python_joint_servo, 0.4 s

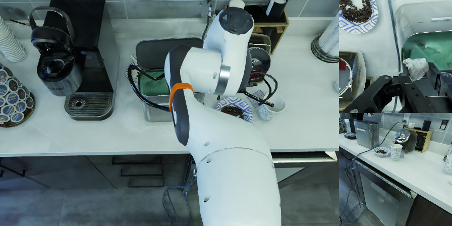R joints 12 2 -15 -109 5 127 -8, 644 -16 290, 29 5 -96, -6 100 4, 33. Camera 142 81 992, 45 2 -89, 4 -100 0
arm.servo_j([0.215, 0.038, -0.261, -1.897, 0.089, 2.220, -0.147])
arm.gripper.move(0.033)

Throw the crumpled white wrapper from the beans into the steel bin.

arm.servo_j([0.268, 0.068, -0.217, -1.930, 0.050, 2.350, -0.080])
arm.gripper.move(0.000)
